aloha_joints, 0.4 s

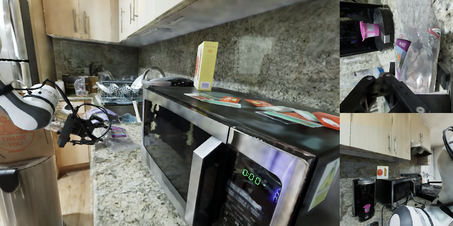R joints 65 33 -36 -120 -102 142 64, 633 219 41, 85 -35 -39, -36 15 -92, 60. Camera 315 -465 366, 70 66 -28, 70 -71 7
[1.134, 0.574, -0.631, -2.101, -1.781, 2.486, 1.121, 0.68]

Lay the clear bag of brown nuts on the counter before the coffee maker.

[1.223, 0.478, -0.624, -2.210, -1.745, 2.411, 1.106, 0.67]
